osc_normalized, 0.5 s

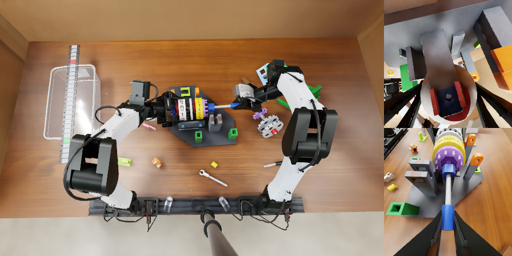R 373 -154 103, -5 72 -69, 100 7 0, 20. L 358 64 99, 21 -80 -57, 96 6 27, 85. Camera 29 18 894, 30 0 -95, -1 -100 -1

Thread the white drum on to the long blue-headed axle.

[-0.003, 0.065, -0.003, 0.031, 0.007, -0.005, 0.67, 0.002, 0.000, 0.002, 0.000, 0.000, 0.000, -0.64]
